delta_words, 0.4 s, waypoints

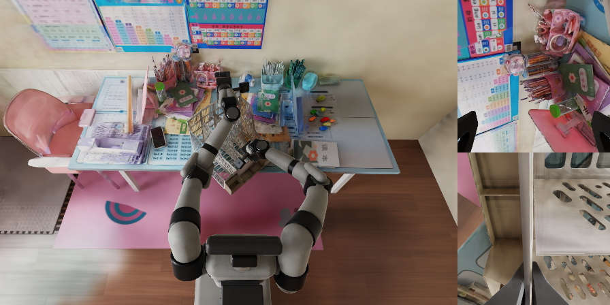R 141 1132 641, 16 98 14, -67 0 74, 4. L -25 838 865, -17 47 87, 8 88 -46, 90. Camera 1220, 1 86 51, 100 -1 0

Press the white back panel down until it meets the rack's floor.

R down 3 near 1 tipaway 0 close 4 L right 3 down 3 cw 1
